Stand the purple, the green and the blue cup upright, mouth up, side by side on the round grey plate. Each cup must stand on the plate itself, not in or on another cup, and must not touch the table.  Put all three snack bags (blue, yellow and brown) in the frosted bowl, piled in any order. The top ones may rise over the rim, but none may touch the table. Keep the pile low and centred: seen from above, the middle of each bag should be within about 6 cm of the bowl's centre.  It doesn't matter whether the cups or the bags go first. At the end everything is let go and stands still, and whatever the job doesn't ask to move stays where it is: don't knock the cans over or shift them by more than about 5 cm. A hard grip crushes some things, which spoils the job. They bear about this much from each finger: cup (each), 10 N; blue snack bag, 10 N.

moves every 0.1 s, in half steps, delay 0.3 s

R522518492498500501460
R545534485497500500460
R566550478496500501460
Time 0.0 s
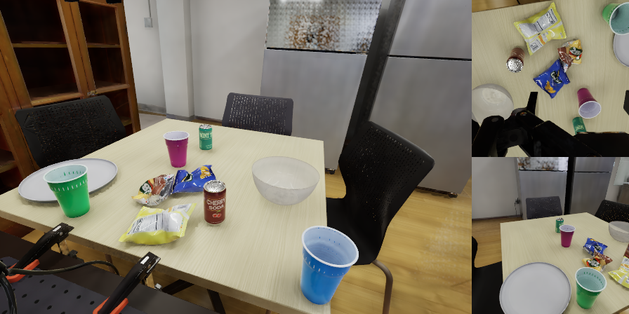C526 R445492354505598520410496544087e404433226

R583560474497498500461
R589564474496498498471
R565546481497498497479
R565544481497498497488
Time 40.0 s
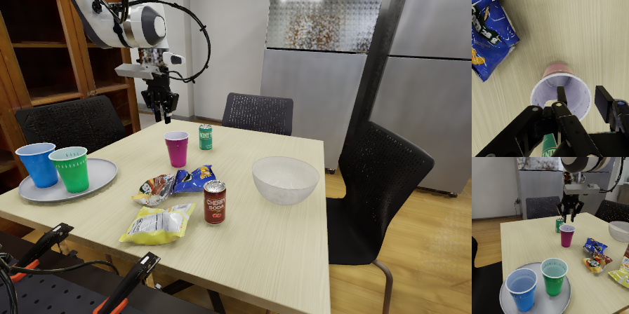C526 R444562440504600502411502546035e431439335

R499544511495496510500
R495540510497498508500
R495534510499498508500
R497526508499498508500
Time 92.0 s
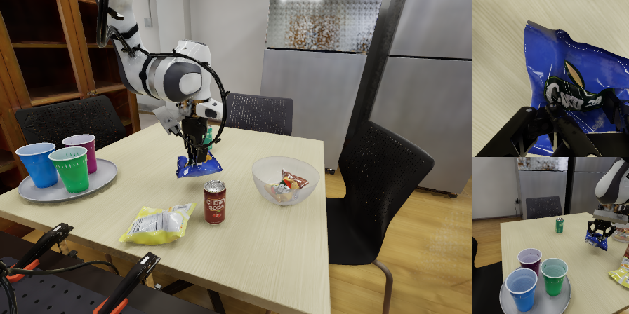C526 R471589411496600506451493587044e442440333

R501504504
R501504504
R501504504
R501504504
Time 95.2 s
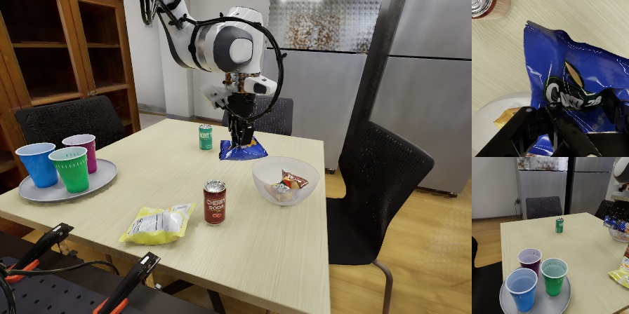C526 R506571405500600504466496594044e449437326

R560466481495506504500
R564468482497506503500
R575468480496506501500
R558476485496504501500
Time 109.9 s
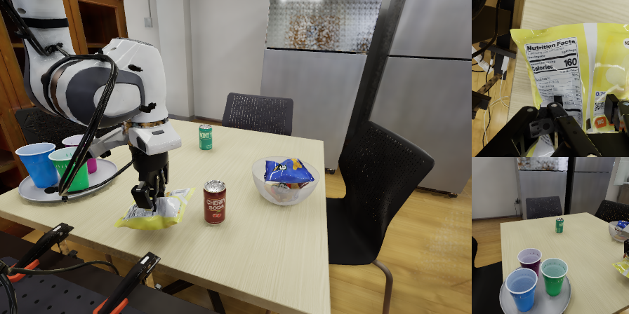C526 R457590358500600500511500599043e435425316

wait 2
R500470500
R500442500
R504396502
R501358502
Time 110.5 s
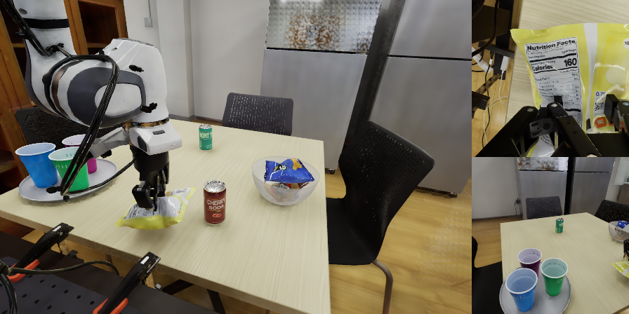C526 R457590359500600500511500599043e434425315

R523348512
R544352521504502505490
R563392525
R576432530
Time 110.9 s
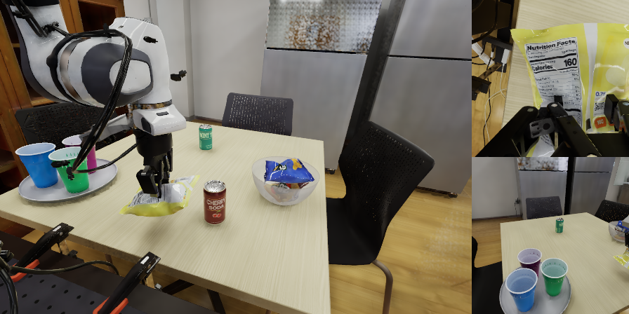C526 R460580361502600498510501600042e432421307

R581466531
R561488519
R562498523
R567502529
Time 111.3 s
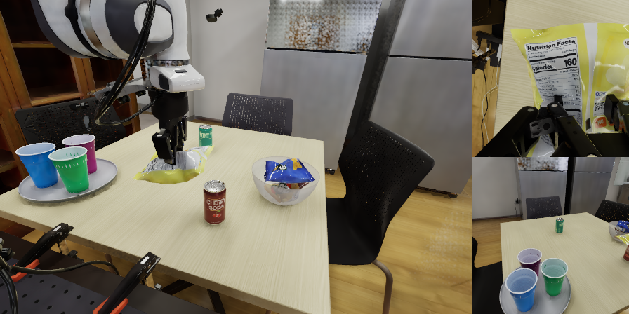C526 R469564366501600502512498599042e432416292

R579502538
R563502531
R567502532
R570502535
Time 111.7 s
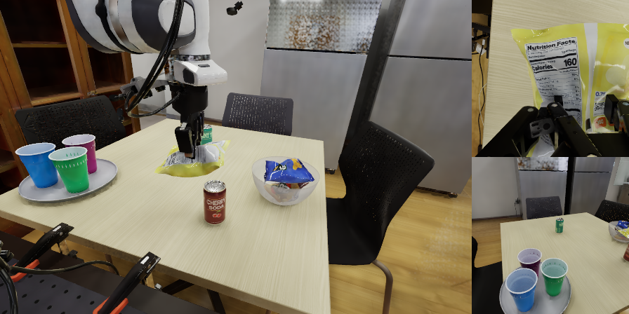C526 R479562370502600501512498599042e433417296

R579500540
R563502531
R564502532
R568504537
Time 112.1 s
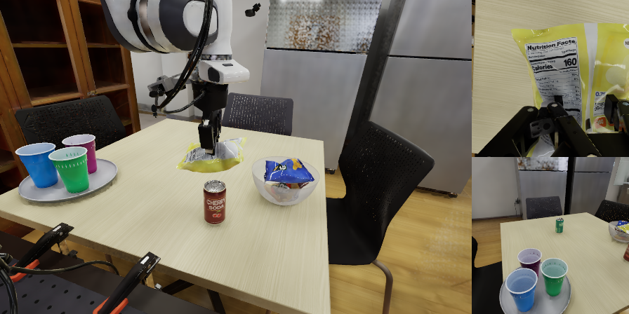C526 R490562374502600501512499599042e435420303

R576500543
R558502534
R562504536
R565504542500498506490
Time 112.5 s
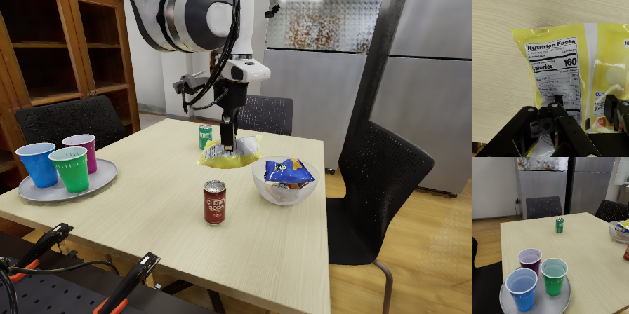C526 R500561379502600500512499599042e438423309

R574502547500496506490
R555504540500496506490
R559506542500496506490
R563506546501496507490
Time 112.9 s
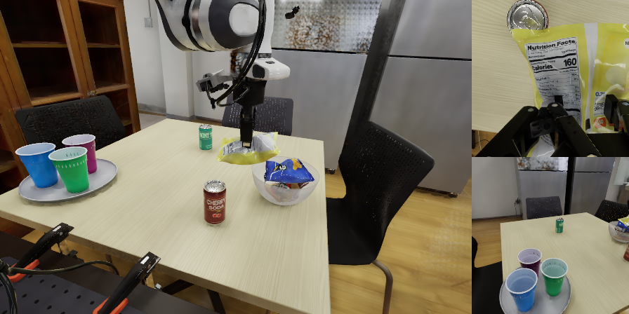C526 R511561383503600500512500599042e441426315

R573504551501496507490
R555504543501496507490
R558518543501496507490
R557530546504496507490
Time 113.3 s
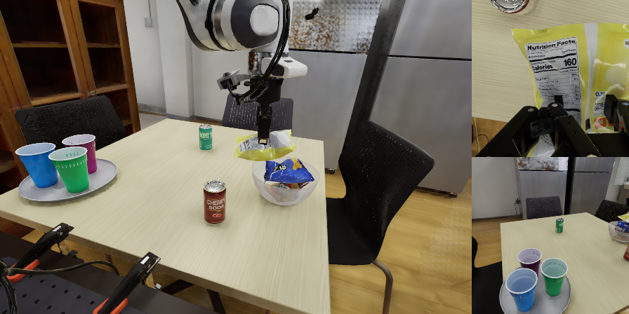C526 R521560388503600499512501599042e445431320

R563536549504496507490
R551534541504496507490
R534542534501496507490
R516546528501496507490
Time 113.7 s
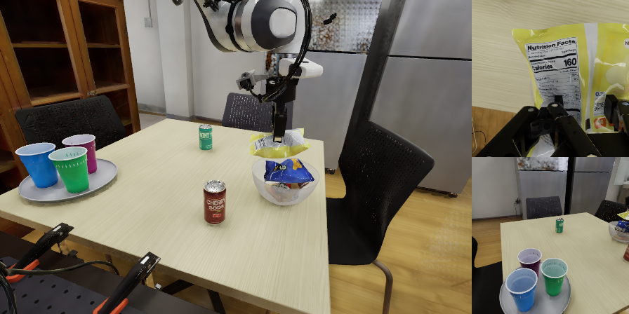C526 R531561392503600499512501599042e450437325

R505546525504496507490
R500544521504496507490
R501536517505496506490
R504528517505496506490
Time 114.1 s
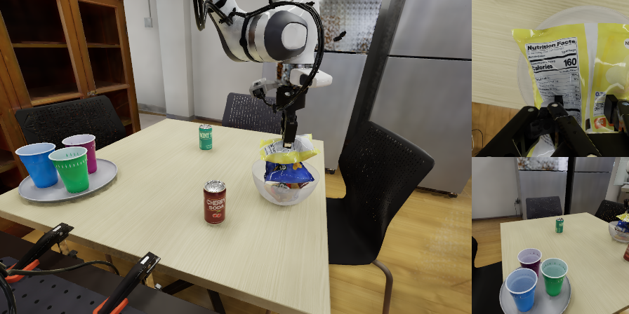C526 R537567395503600498513502599042e454443330

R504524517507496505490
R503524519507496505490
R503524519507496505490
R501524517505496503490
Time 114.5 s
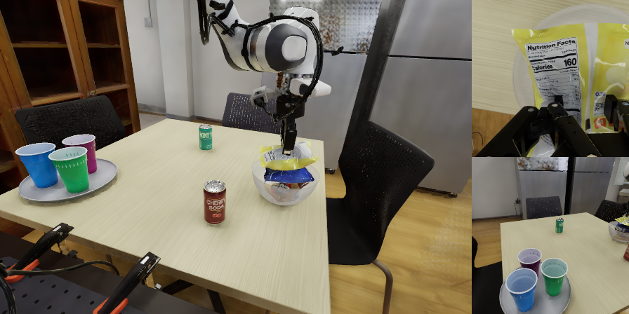C526 R538572396502600497512503599042e456447332

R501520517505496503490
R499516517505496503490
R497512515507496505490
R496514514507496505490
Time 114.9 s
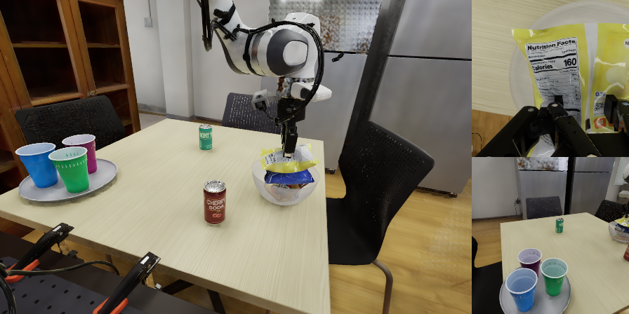C526 R538574396501600497512503599042e457448333

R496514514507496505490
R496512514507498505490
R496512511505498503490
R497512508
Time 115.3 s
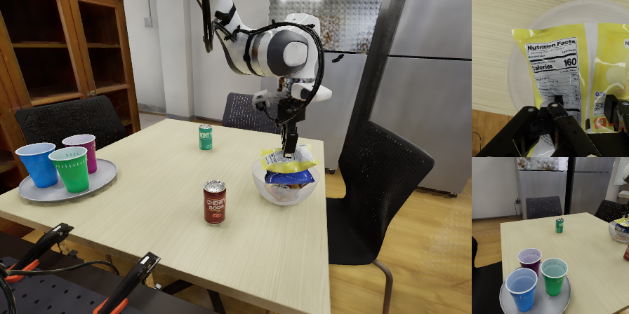C526 R539574396501600497512502599042e457449333

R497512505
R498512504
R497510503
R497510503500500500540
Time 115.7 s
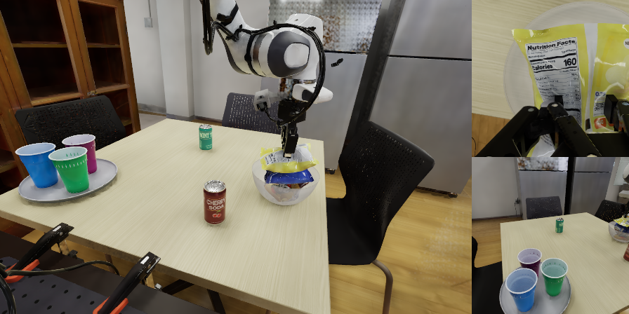C526 R538574397500600500511500599042e458449332

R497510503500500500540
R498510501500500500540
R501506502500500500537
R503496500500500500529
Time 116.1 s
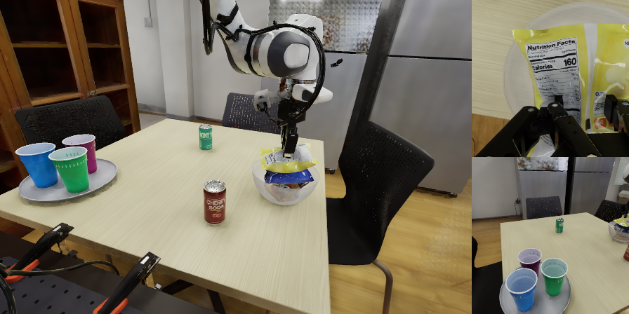C526 R538574398500600500511500599046e458449333

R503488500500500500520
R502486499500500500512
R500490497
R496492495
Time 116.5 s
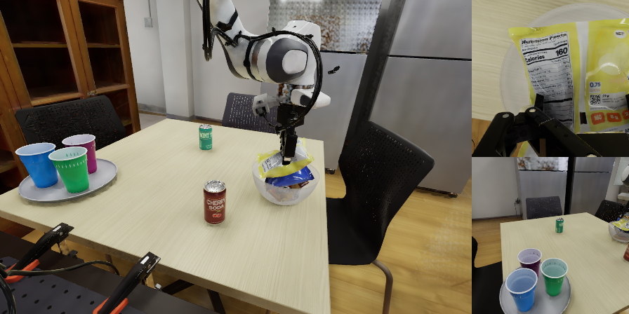C526 R538577398500600500511500599079e459451333

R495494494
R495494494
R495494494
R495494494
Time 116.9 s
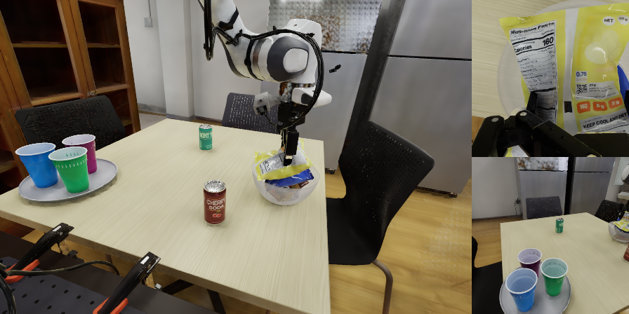C526 R539576399500600500511500599087e459451333

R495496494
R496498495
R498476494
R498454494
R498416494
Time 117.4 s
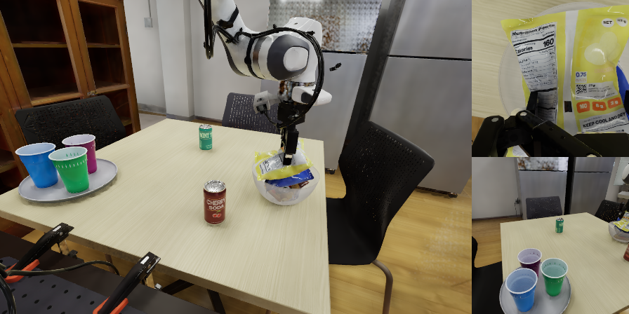C526 R538575399500600500511500599087e459450333

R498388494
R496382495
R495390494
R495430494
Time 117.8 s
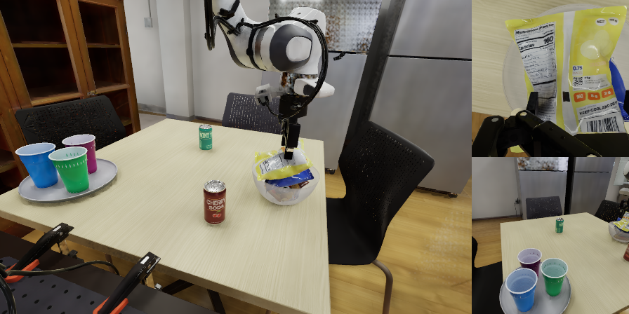C526 R539569399499600501511500599087e458447331

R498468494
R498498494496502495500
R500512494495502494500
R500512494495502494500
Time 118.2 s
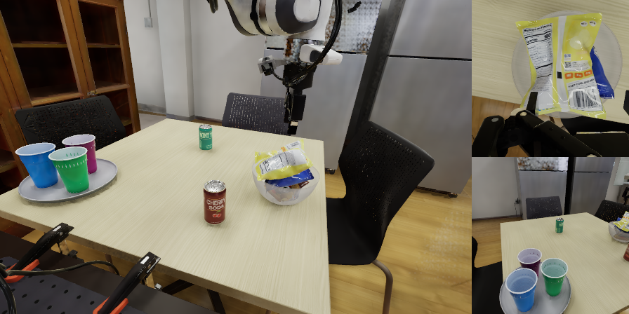C526 R538552399498600502510498600087e455440326

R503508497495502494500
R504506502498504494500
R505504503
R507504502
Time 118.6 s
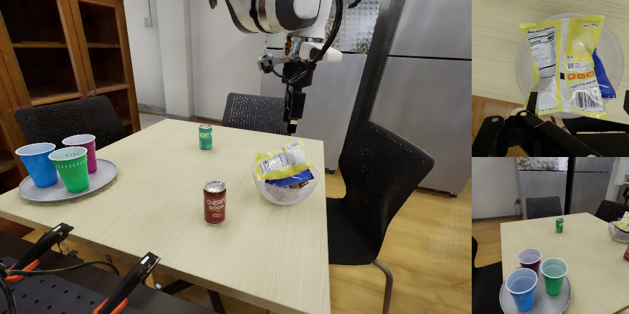C526 R537552398498600501509499600087e454440326

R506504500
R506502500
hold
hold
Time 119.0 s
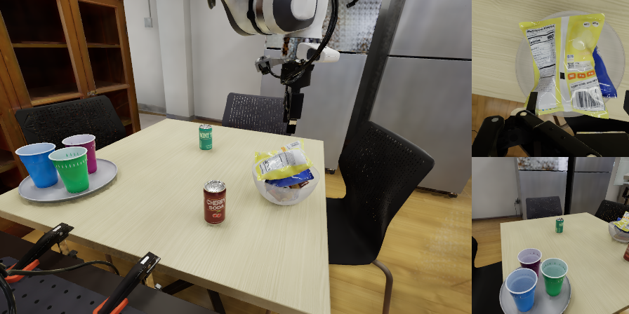C526 R538553398500600500511500599087e454440326

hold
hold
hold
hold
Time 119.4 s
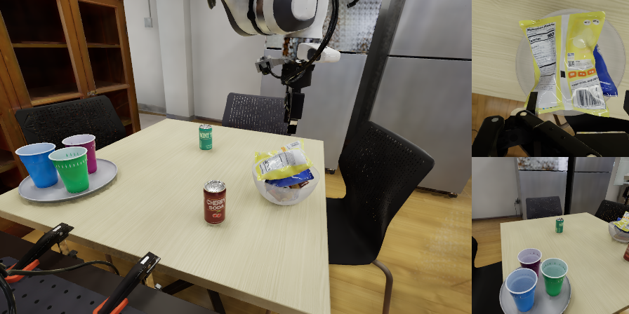C526 R538553398500600500511500599087e454440326

hold
hold
hold
hold
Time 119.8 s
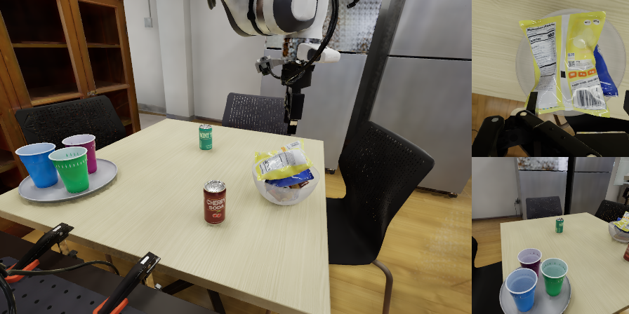C526 R538553398500600500511500599087e454440326

hold
hold
hold
hold
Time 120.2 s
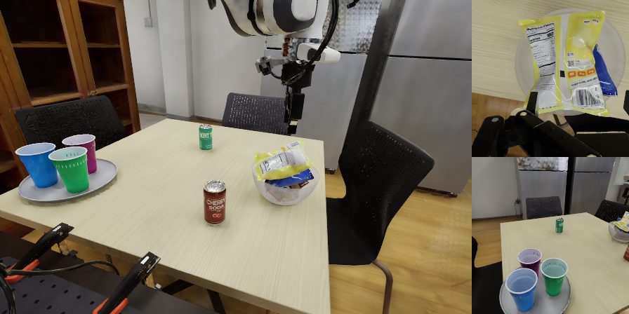C526 R538553398500600500511500599087e454440326

done
